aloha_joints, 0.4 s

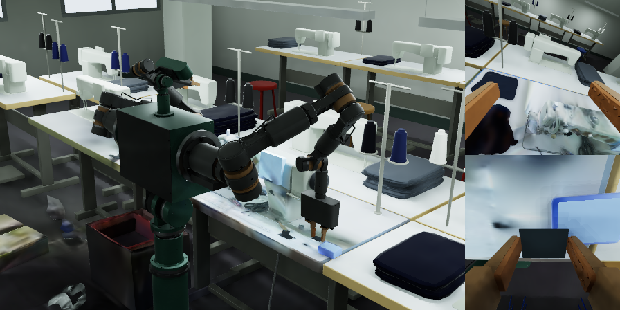R joints 25 71 -51 -108 -75 -44 -109, 383 -361 56, 1 0 -100, 2 -100 0, 37. L joints -158 -114 107 -153 47 150 7, 414 412 451, 94 -2 -34, 9 -95 30, 72. Camera -1000 -1555 982, 61 72 -33, 77 -64 0
[-2.762, -1.982, 1.869, -2.673, 0.819, 2.610, 0.120, 1.00, 0.434, 1.247, -0.890, -1.887, -1.306, -0.768, -1.900, 0.51]

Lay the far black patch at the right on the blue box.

[-2.762, -1.982, 1.869, -2.673, 0.819, 2.610, 0.120, 1.00, 0.401, 1.153, -0.912, -1.829, -1.311, -0.790, -2.026, 0.38]
